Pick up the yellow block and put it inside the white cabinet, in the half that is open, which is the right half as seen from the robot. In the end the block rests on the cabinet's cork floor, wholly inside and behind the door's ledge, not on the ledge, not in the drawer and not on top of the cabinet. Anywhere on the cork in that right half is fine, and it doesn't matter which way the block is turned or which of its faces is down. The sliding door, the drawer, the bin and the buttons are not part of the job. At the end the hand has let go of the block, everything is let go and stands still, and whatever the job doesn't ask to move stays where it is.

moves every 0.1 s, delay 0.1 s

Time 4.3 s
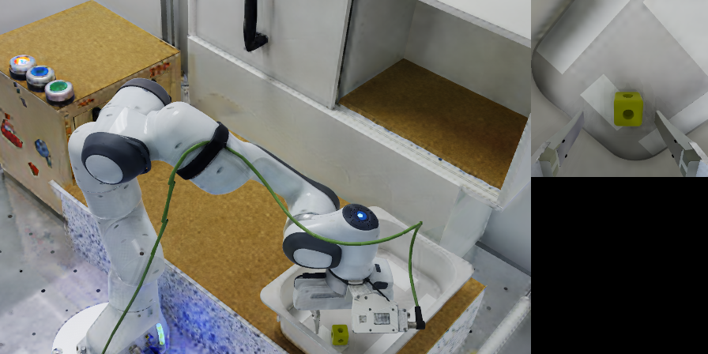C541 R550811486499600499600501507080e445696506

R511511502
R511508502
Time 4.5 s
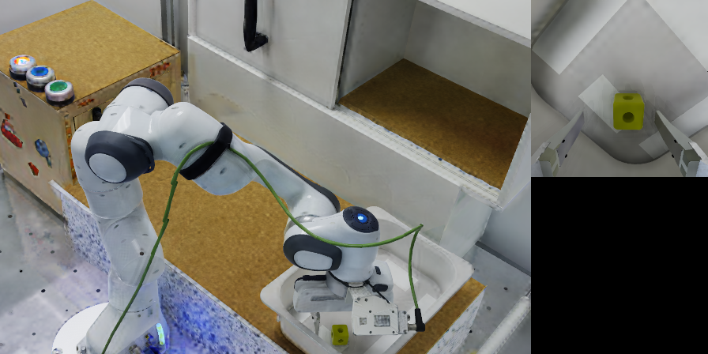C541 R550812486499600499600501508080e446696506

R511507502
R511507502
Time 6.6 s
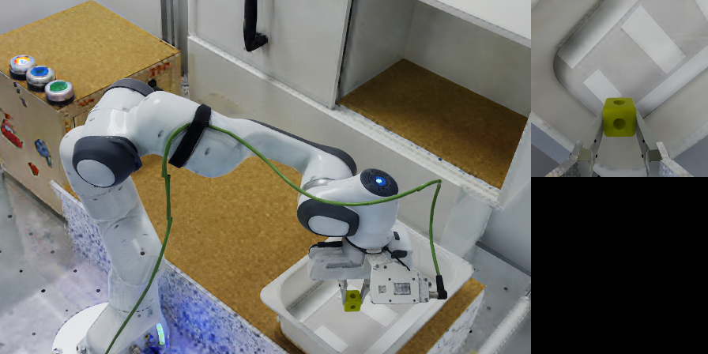C541 R555784487501600504600499508032e440696504

R489494497496502501490
R489495497496502501490
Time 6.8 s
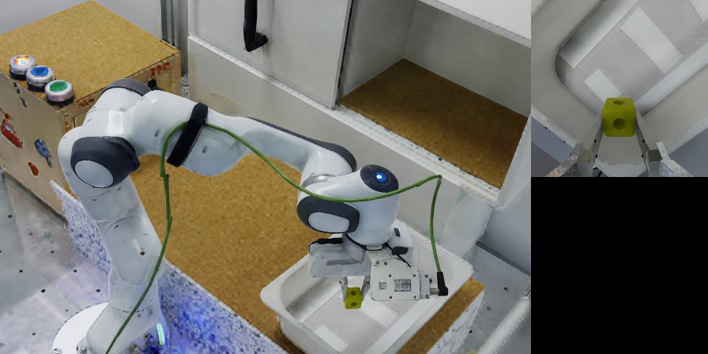C541 R555784487501600504600499508032e439696504

R489495497496502501490
R491494497497501500490
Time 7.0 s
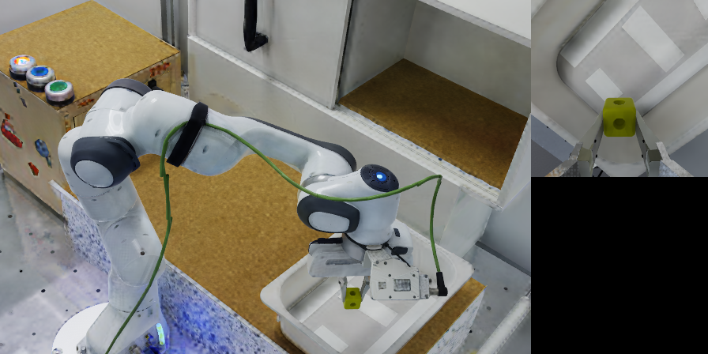C541 R555784486500600502600500507032e439696504

R492495498
R493496499
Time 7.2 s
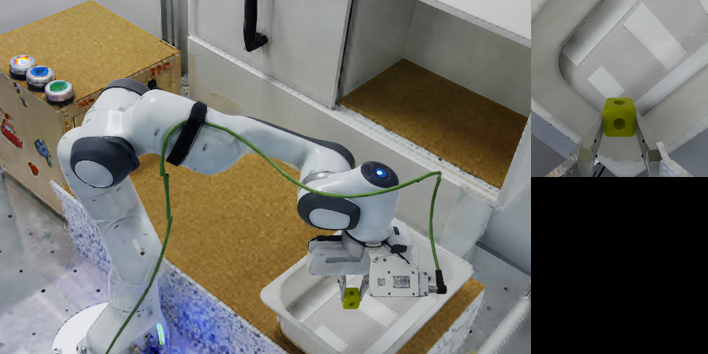C541 R554783486499600500600501507032e438696503

R495499499
R496501500
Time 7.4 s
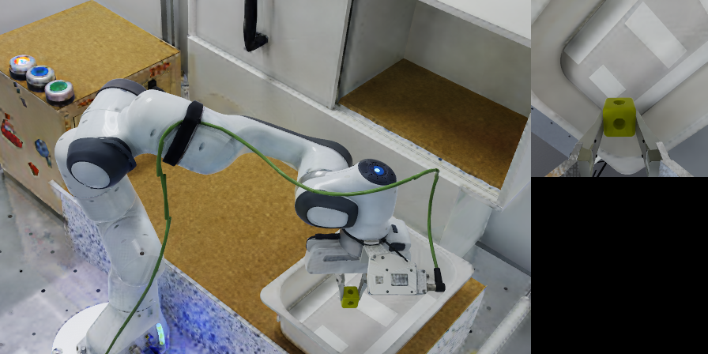C541 R553782486500600500600500507032e437696503

R499502501
R501502501
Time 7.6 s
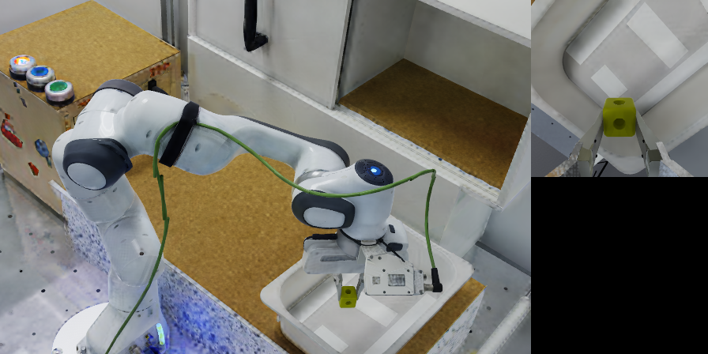C541 R552782486500600501600500507032e436696503

R503502500
R503501500
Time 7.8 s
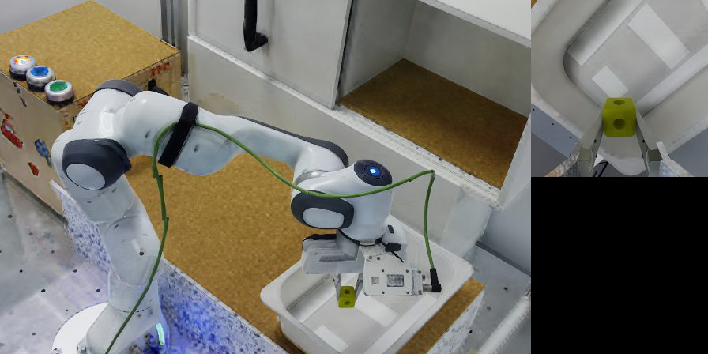C541 R552783486500600501600500507032e435696502

R503501499
R503501499
R503501499
R503501499
R503501499
R503501499
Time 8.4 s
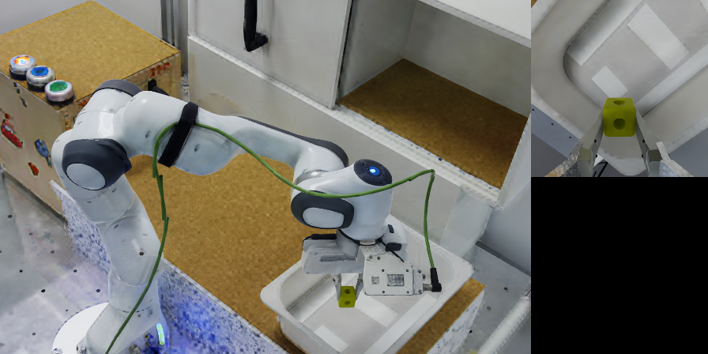C541 R552782486500600501600500507032e435696502

R502501499
R502501499
R507496509500502500490
R512490519502504500490
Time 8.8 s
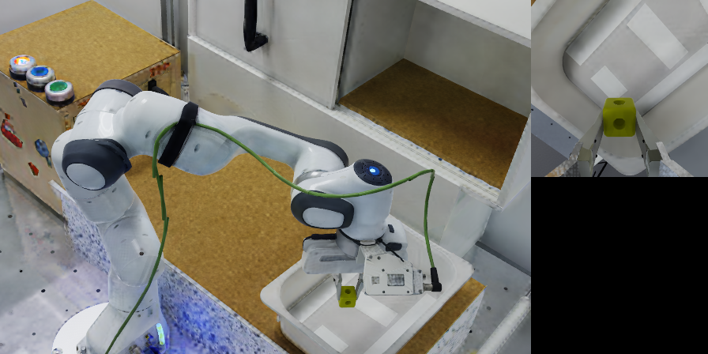C541 R552782486501600501600499507032e435696503

R518484531503507499490
R524478539505508498490
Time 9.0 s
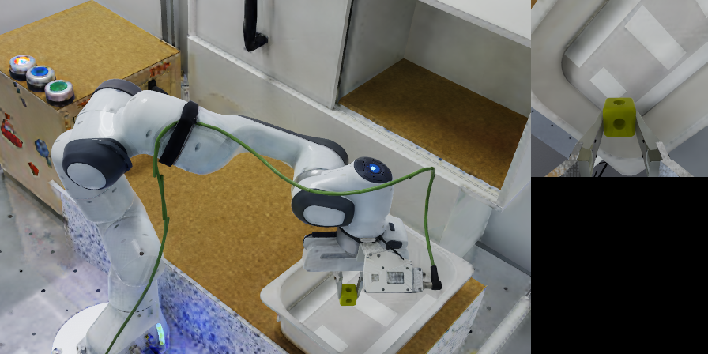C541 R554781489502600500600498504032e436696503

R526476543507509498490
R526475544508510499490
